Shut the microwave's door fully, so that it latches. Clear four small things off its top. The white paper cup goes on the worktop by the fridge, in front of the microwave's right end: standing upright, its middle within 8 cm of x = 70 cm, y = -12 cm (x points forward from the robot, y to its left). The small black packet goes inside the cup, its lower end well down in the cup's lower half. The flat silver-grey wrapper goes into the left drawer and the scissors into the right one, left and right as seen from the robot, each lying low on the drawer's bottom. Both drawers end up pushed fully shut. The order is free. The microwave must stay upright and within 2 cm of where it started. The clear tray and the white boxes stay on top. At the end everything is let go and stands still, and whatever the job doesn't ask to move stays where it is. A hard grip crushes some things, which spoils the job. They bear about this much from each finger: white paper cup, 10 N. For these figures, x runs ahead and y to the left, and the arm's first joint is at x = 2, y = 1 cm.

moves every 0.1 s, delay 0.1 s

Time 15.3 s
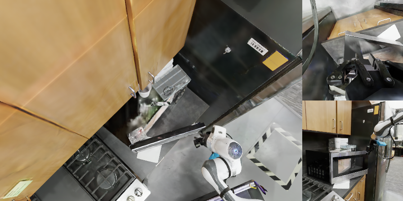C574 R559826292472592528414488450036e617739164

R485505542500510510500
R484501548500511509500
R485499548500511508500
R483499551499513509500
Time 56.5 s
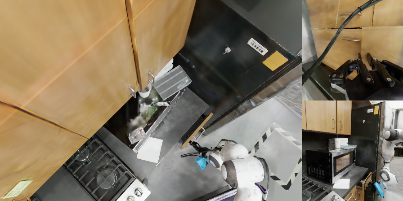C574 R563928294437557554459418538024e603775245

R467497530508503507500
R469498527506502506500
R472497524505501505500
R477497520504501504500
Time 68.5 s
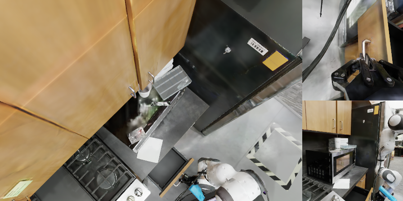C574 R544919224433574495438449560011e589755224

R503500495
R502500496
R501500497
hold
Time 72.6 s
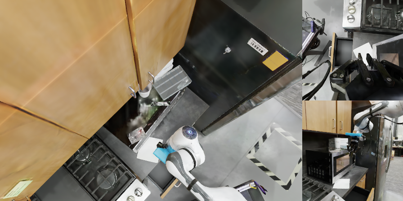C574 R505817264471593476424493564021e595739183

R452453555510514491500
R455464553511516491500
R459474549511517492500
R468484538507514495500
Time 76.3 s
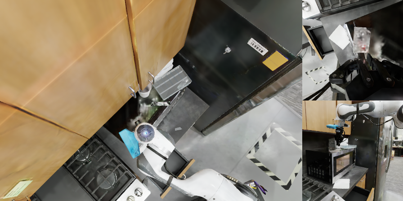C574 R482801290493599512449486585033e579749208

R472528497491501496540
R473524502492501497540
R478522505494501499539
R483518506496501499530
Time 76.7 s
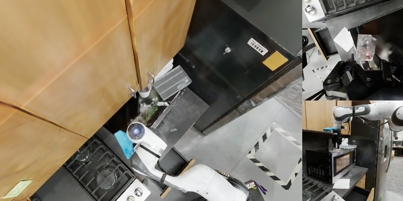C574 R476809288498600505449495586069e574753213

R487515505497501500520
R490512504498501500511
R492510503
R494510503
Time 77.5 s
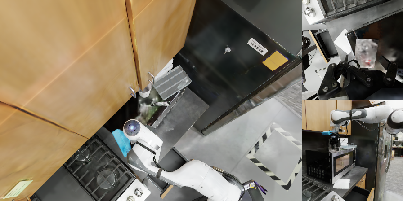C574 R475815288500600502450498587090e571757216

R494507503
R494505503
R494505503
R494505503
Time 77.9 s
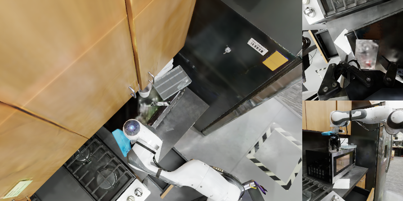C574 R474815288499600502450498587090e571757216

R496504502
R498502501
hold
hold
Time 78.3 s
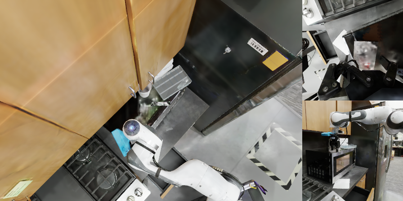C574 R473817289499600503450497587090e570757216

hold
hold
R500499500500500500460
R500498500500500500460
R500498500500500500460
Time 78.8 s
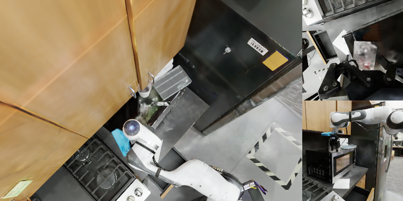C574 R473817289499600503450497587077e570757216

R500498500500500500460
R501498499499500500460
R501500499499500499460
R501500498499500499460
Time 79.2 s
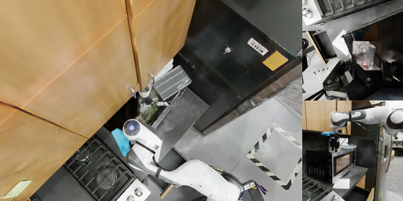C574 R473816289498600503450496587060e570757216

R501500498499500499460
R504487496499500499460
R506474494
R513466488
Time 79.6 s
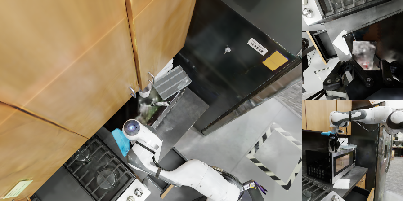C574 R473815288499600502450498587059e571757216

R519462482
R528469474500497499490
R535477467500493498490
R537487468500492497490
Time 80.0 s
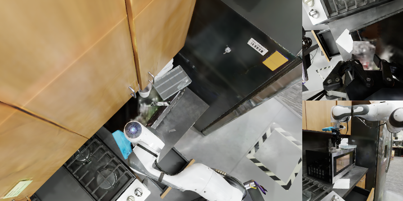C574 R478805284500600503450497586059e574753211

R539495469500485495490
R540501471501480493490
R538505473502476491490
R535507475502474490490
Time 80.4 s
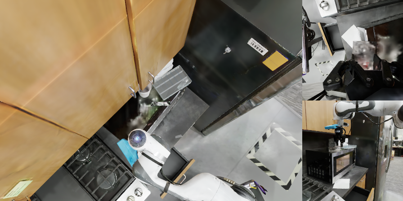C574 R487803276505600504438500578059e579747203

R533507478503473490490
R532507482504472490490
R529507483504472490490
R527508484505471490490
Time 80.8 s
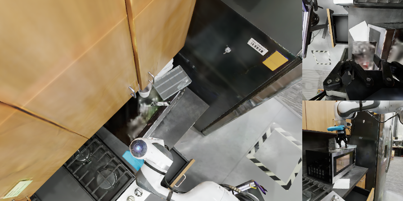C574 R495805270514599507421506562059e584743196

R525510485505471490490
R524512486505470491490
R523516486504470492490
R523518486504470493490
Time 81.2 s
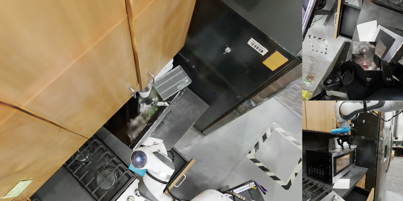C574 R501808265520597514409513540059e587741189

R523522486503469494490
R523525486503469494490
R523529486502469495490
R523532486501469496490
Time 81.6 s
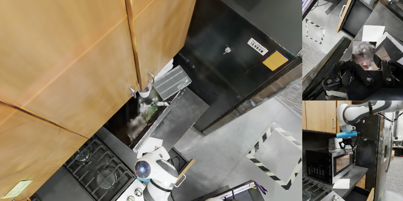C574 R506815261521596519403518515059e592739182

R523537486500469497490
R522540486499469499490
R520543485498470500490
R518544484496471501490
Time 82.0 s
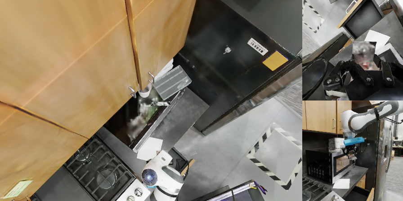C574 R511827257519596523403522488059e596738176

R514534487497477502490
R512534488496478502490
R511535488495477503490
R508531489496480503490
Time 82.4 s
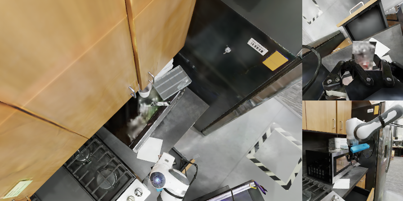C574 R515838254514597521408521467059e599738173

R509535489496479503490
R509537488495478503490
R507532489496480503490
R507535489496481503490
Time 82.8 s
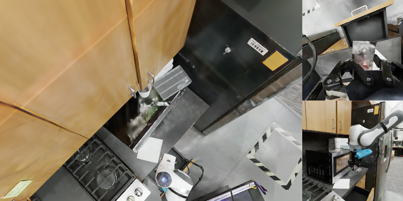C574 R518850251510598518415517451059e600738173

R506538490496481503490
R504537491496482503490
R503541493496483503490
R501544494497485503490
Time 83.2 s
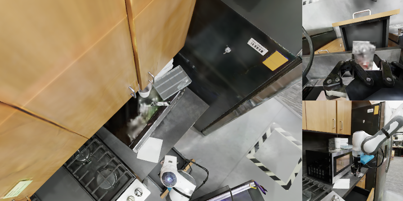C574 R521860248506599515422514439059e599738175

R500541495497487503490
R498544496498489502490
R497546498498490502490
R497542501499491502490
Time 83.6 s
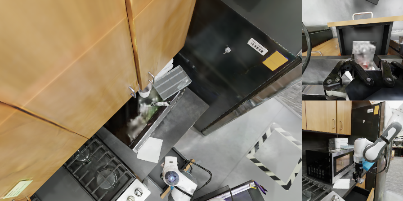C574 R522873246504599512427511432059e595738181

R497545503500492501490
R497547505501494501490
R497543506501496501490
R496546505501498502490
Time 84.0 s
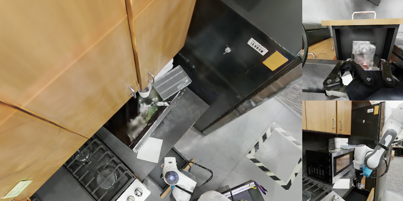C574 R522886245504599512431511429059e589741190

R495547504
R493543504
R492545503
R489547504
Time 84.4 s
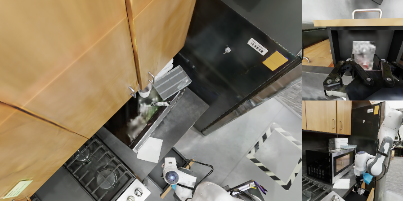C574 R524898246504599512431511429059e583745200

R488537503
R488539503
R487537503
R488530503
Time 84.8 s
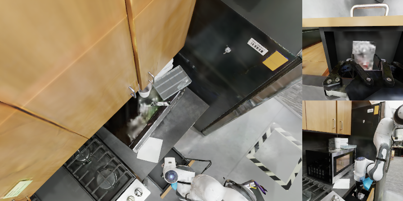C574 R523909246504599512431511429059e576750208

R489528502
R489525502
R490523501
R490519501
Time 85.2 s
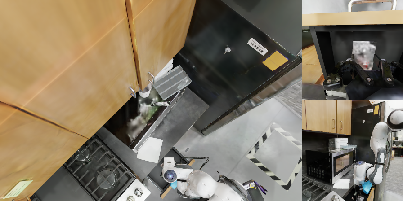C574 R523917247504599512431511429059e569755212

R491517500
R491514500
R492512500500498502490
R492512499500498502490
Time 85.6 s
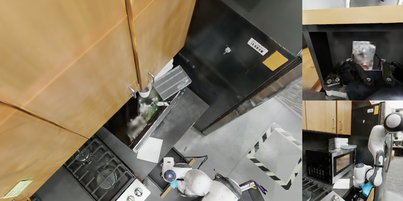C574 R523921247504599512431512429059e566758213

R492512499500498502490
R492511499500498502490
R492508499500498502490
R492505499500498503490
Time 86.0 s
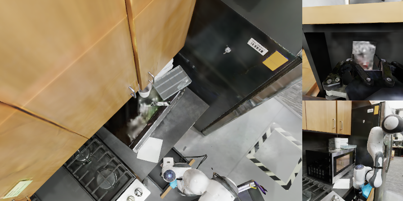C574 R523924247505599512431512429059e563760214

R492503499500498503490
R493501499500498503490
R493501499
R494501499
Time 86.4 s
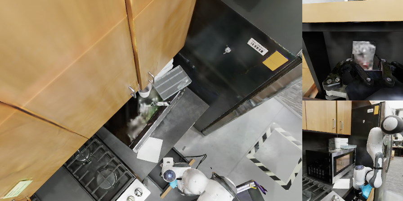C574 R522924247503599512431511428059e562761214

R496501499
R498501500
hold
hold
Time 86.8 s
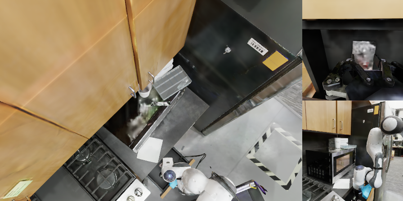C574 R521924246502599512432510427059e562762214

hold
hold
R501499500500500500515
R501499500500500500515
R501499499500500500515
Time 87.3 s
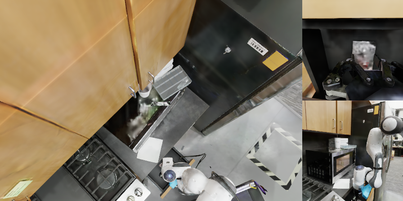C574 R521924247502599512432510428065e562762214

R500499499500500500509
R500484499
R500469499
R504449498504501495500
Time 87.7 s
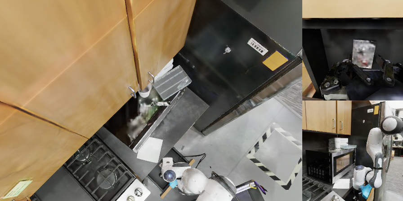C574 R520923247501599512432510428074e564760213

R511434496508501490500
R518428491512500484500
R522427485515500481500
R531437475515501481500
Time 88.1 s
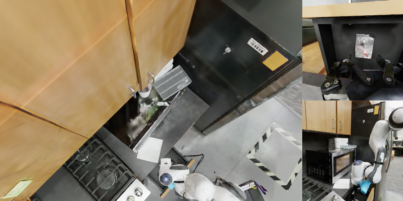C574 R520907248511597523433525430074e571751204

R537448468515502482500
R545465464512502484500
R549477464510502486500
R543485471507501490500
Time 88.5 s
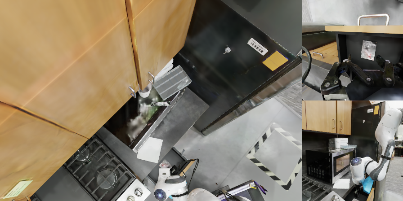C574 R529896239527590535438544435074e579744193

R543489472507501491500
R543490472507501491500
R545491469507500491500
R535491475506500493500
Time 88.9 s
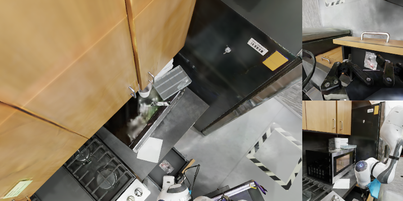C574 R539895231534585539441552438074e582742188

R536491475506500493500
R538490475507500492500
R538491475507500492500
R539499473507500492500
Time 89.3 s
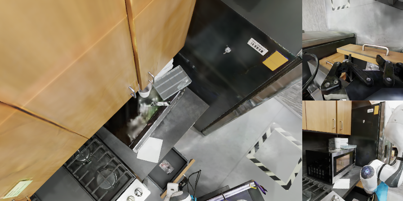C574 R548895224539581544444559441074e584741185

R540506472507500493500
R532506479506501495500
R526518486506500497500
R520529493505500498500
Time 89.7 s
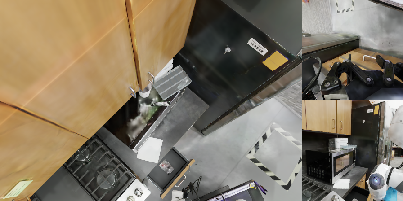C574 R556898217541577548446563445074e582742183

R515528496504500498500
R512538495502501499500
R507544496501501501500
R504537498
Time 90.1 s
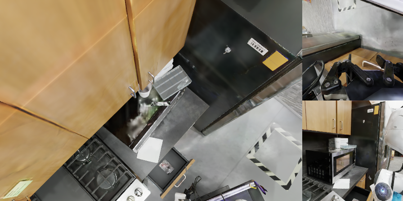C574 R560906216540575553446566447074e573745187

R501535502501502501500
R497532505501502502500
R489525511502501504500
R484519515503501505500
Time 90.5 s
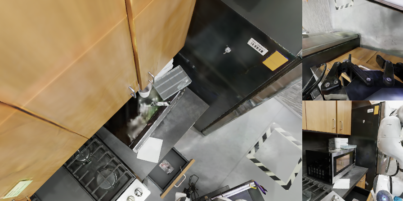C574 R559915218538576553443565449074e564751192

R482512517503500505500
R481507517503500506500
R479504519503500506500
R478503520503500507500
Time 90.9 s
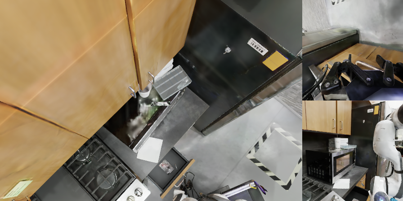C574 R553918223533576556439563451074e560754194

R473503525504499509500
R465502532505499512500
R467502531505499511500
R464501534505499511500
